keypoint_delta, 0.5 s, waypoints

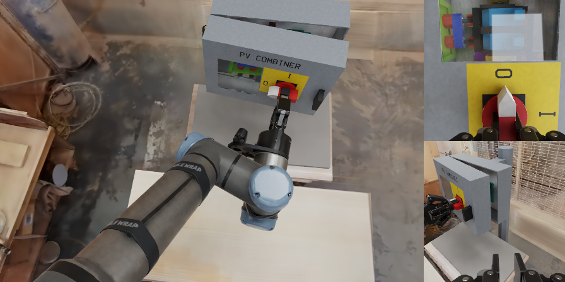R 490 504 176, -52 48 71, 81 1 59, 20. L 156 649 362, 26 1 96, 1 -100 0, 17. Camera 1769, -3 94 35, 100 3 0

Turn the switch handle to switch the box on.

R500500500504500503497500497 L506500504495517502495483502
